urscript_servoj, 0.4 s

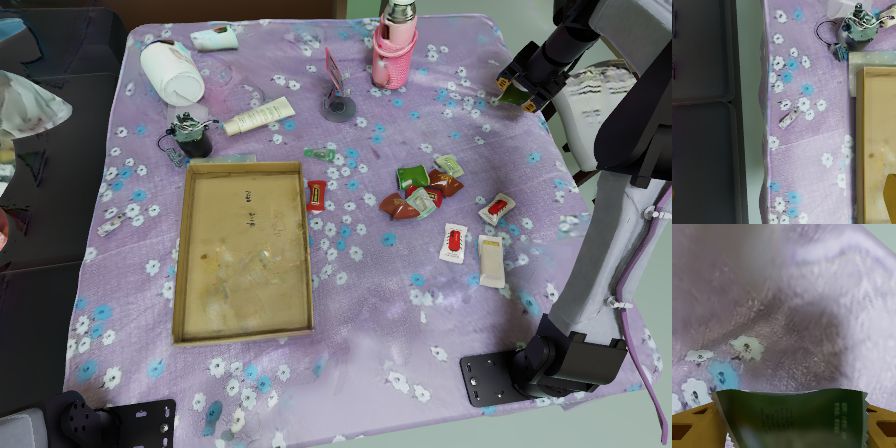R joints -16 138 124 -61 0 37, 511 -454 59, 25 -7 -97, -78 -61 -15, 48. L joints 12 78 102 -85 6 11, 275 347 319, 49 -1 -87, -2 -100 0, 93. Camera 29 12 559, 41 -10 -90, -13 -99 5
servoj([-0.2747, 2.4162, 2.1728, -1.0683, 0.0029, 0.6481]) # right
rq_move(123) # right
servoj([0.2033, 1.3563, 1.7765, -1.4872, 0.1110, 0.1929]) # left
rq_move(0) # left

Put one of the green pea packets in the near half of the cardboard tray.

servoj([-0.2728, 2.4149, 2.1786, -1.0755, 0.0047, 0.6495]) # right
rq_move(127) # right
